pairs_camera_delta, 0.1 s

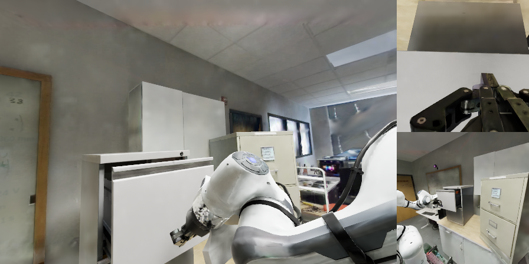R -50 318 467, -44 76 47, -75 -2 -66, 0. Camera 688, -4 -99 10

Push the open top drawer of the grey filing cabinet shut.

position x=-33 y=+4 z=+27 rotation rx=-1.1 ry=-0.3 rz=-0.1
